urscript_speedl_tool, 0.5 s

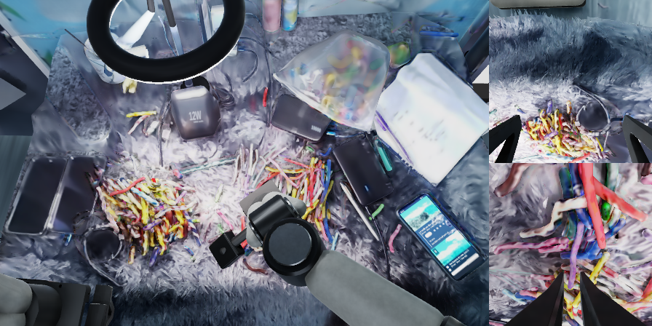R 32 645 151, 16 98 9, -54 1 84, 14. L -253 529 10, 2 100 3, -100 2 8, 89. Camera 683, -4 92 39, 100 5 0

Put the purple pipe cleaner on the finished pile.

speedl(in_tool([0.003, 0.005, 0.032, 0.00, 0.00, 0.00]), a=5) # right
rq_move(219) # right
speedl(in_tool([0.000, 0.000, 0.000, 0.00, 0.00, 0.00]), a=5) # left
rq_move(2) # left
